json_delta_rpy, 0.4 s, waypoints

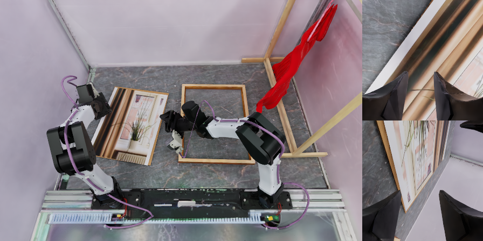R 333 110 84, 15 86 -49, 9 48 87, 55. L 398 401 68, 62 12 -78, 42 -89 20, 37. Camera -163 10 952, 50 3 -87, 0 -100 -3

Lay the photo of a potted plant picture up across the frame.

{"right": {"position": {"x": -2.9, "y": 12.7, "z": -12.8}, "rotation": {"roll": 1.8, "pitch": -0.7, "yaw": -0.4}}, "left": {"position": {"x": 3.3, "y": 26.2, "z": 10.8}, "rotation": {"roll": 1.5, "pitch": -3.8, "yaw": -1.3}}}
